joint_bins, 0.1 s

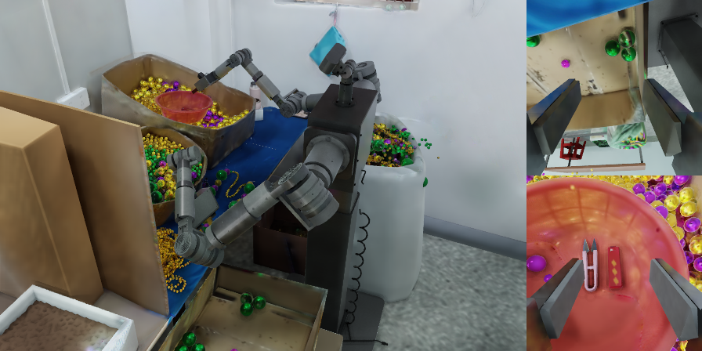R joints 161 -79 -87 -56 2 78 -2, 812 -445 271, 75 -12 -65, -15 -99 0, 44. L joints -135 -69 144 -104 -76 125 -63, 354 328 116, -44 7 -89, -19 -98 2, 41. Camera -299 1453 1258, 31 -76 -56, -93 -38 0

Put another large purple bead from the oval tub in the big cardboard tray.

128 128 128 128 128 128 128 138 123 119 130 133 136 124 131 129
